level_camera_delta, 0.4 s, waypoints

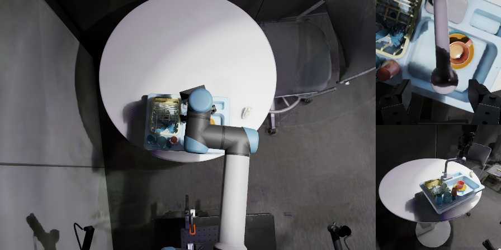R 37 1156 207, 0 100 0, 95 0 30, 57. Camera 1475, 0 99 15, 100 0 0

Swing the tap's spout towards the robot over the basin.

R502475501500499500528
